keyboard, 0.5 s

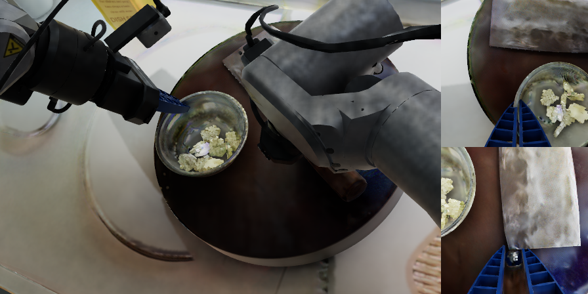R -79 624 332, -19 94 29, 85 1 53, 23. L -256 608 406, 46 88 10, 59 -22 -78, 3. Camera 693, -27 85 46, 95 30 0

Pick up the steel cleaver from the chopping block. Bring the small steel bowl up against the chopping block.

R> x23 L> x3
